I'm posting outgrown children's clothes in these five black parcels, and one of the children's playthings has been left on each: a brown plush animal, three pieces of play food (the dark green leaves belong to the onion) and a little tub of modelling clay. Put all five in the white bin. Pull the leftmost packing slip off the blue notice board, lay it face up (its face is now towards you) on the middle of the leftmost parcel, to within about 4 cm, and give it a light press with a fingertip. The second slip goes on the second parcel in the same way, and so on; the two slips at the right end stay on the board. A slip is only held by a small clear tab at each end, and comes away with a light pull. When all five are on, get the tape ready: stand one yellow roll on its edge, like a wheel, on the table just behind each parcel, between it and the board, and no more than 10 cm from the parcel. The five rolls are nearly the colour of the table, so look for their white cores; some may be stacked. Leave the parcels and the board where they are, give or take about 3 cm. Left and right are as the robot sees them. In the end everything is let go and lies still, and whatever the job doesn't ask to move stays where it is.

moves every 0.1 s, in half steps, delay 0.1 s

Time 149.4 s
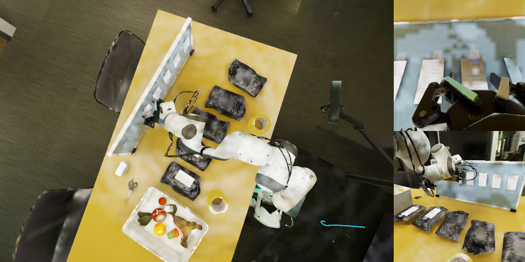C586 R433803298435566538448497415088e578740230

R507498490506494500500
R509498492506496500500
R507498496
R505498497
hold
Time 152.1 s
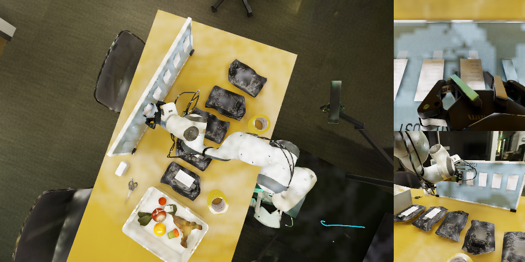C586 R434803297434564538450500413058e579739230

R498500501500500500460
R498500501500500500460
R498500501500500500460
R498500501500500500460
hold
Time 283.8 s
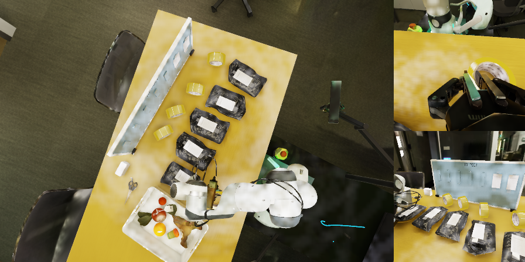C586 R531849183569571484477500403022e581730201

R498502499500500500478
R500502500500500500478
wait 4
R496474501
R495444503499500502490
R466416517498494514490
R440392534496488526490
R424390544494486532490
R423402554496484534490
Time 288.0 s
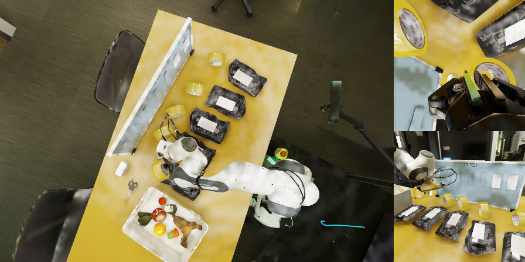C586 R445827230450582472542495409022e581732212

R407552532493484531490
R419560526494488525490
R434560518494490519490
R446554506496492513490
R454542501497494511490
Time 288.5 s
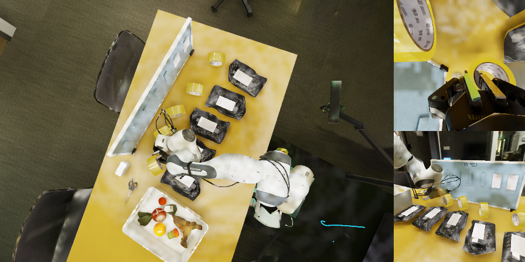C586 R437839235442574467548499412022e573739219

R458530500495496509490
R463520499495496509490
R466516500496496507490
R469508499496496507490
R471508498496496507490
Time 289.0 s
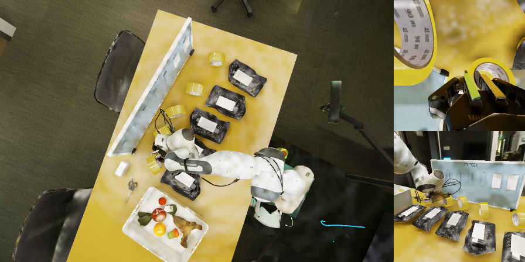C586 R435844236440573467549500413022e569743222

R473508498496498507490
R474512496496498505490
R476514497496498505490
R476510497496498505490
R476504497496496505490
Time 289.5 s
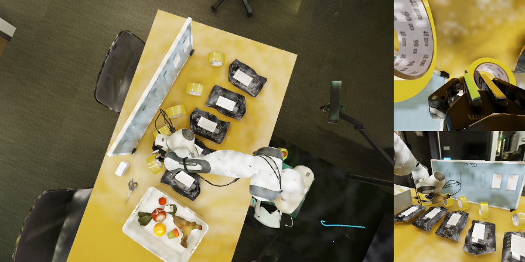C586 R434846236440573467549501413022e568744222

R476504497496496505490
R476504497495496503490
R478504497495498503490
R478504496495498503490
R480504496
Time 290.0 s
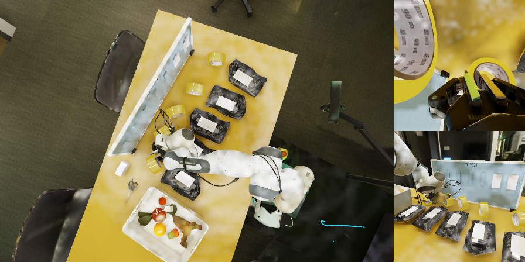C586 R433846236439572467549501413022e568744223

R487504496
R493504496
R499502496
R503502497
R506502495
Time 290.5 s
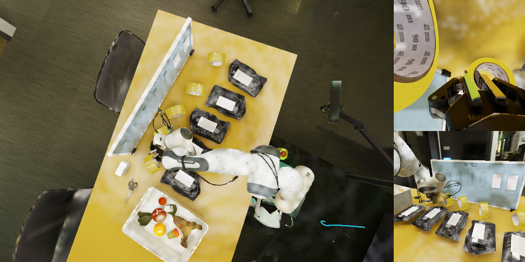C586 R430847236438571466549500413022e566746224

R506502495
R506502495
R506502495
R506502495500498500524
R506502495500498500524
R505502497500498500524
R505502497500500500516
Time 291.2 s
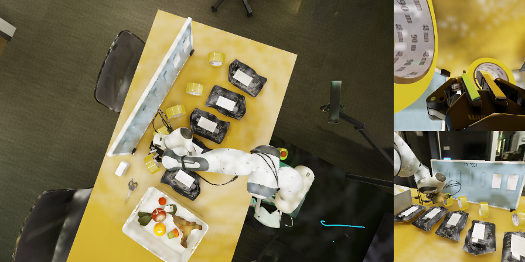C586 R431847235439571465550500413038e566746224

R504502499500500500507
hold
hold
hold
hold
hold
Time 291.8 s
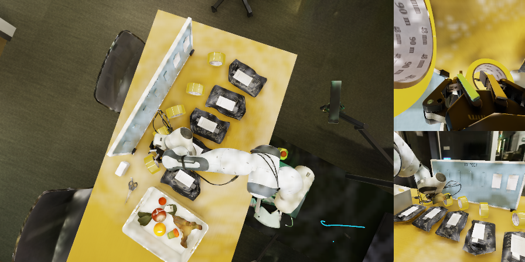C586 R431847235439571464550500414046e567746225

R499496502
R499496502
R514480510
R526466516
R542448525
R554434527
R558402522501500498540
R555378517501500498540
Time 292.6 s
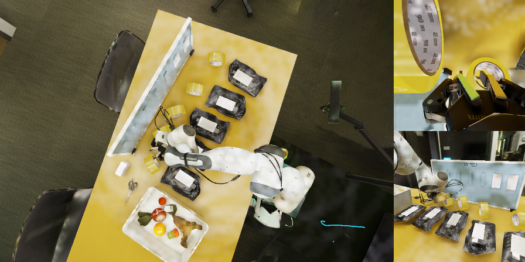C586 R435841240438570465550500413048e571742224

R546402508501500496540
R537436503502502494531
R530476499500502492522
R523498499500502492514
R518504501500502492505
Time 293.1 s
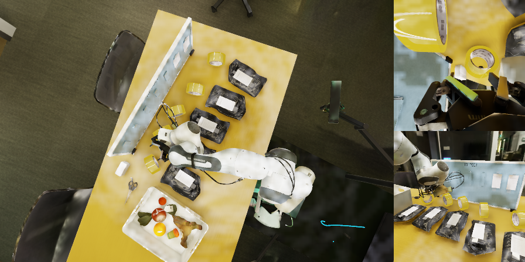C586 R439828240437569464551501414088e578736221

R516500503500502492500
R511496503500502494500
R508492500
R504494499
R501496496
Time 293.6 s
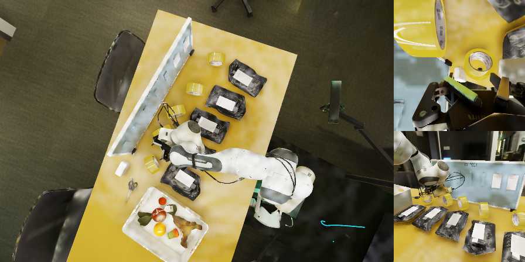C586 R441828241439571465550500413088e578736221

hold
hold
hold
R499502504
R499502504
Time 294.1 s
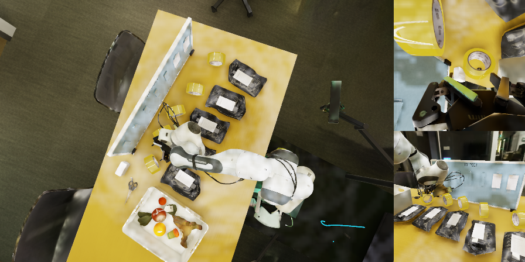C586 R441828240439571465550499413088e579735220

hold
hold
hold
hold
hold
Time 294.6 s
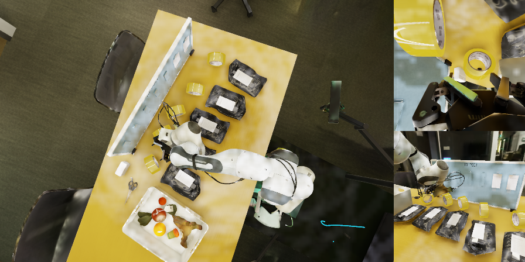C586 R441828241439571465550499413088e579735220

hold
hold
hold
hold
hold
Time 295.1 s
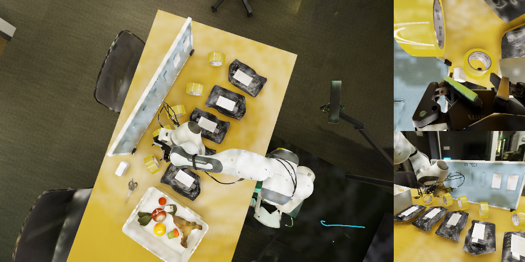C586 R441828241439571465550499413088e579735220

hold
hold
hold
hold
hold
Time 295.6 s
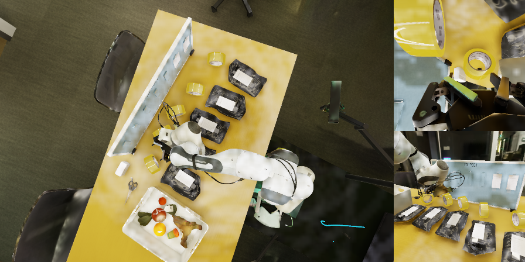C586 R441828241439571465550499413088e579735220

done
